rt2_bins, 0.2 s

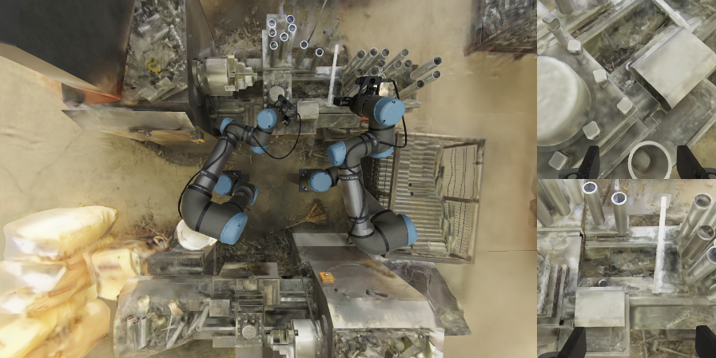R 380 -335 1344, 49 1 -87, 0 -100 -1, 87. L 386 -73 1146, 36 -34 -87, -68 -73 0, 66. Camera 64 28 2137, -4 -1 -100, -2 -100 1

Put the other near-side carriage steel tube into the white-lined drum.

0 128 128 128 128 128 128 0 125 126 127 127 127 127 63
